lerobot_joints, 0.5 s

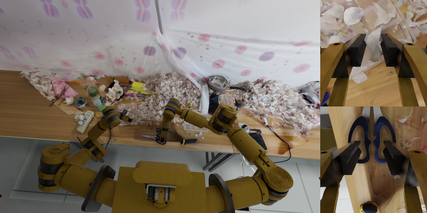R joints -18 101 22 -50 59 94 -14, 350 3 23, 3 6 -100, 100 -8 2, 37. L joints 48 86 -56 -102 -18 117 -34, 474 267 28, 33 -11 -94, -35 -93 -2, 25. Camera -93 6 1202, 51 2 -86, 7 -100 1
{"right_j1.pos": -18.0, "right_j2.pos": 100.9, "right_j3.pos": 21.7, "right_j4.pos": -50.3, "right_j5.pos": 59.4, "right_j6.pos": 94.0, "right_j7.pos": -14.3, "right_grip.pos": 41, "left_j1.pos": 47.7, "left_j2.pos": 85.6, "left_j3.pos": -55.7, "left_j4.pos": -101.9, "left_j5.pos": -17.7, "left_j6.pos": 117.3, "left_j7.pos": -33.6, "left_grip.pos": 27}

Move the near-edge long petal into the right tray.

{"right_j1.pos": -18.0, "right_j2.pos": 100.9, "right_j3.pos": 21.7, "right_j4.pos": -50.3, "right_j5.pos": 59.4, "right_j6.pos": 94.0, "right_j7.pos": -14.3, "right_grip.pos": 43, "left_j1.pos": 43.5, "left_j2.pos": 86.6, "left_j3.pos": -57.1, "left_j4.pos": -103.3, "left_j5.pos": -19.9, "left_j6.pos": 122.4, "left_j7.pos": -34.2, "left_grip.pos": 23}
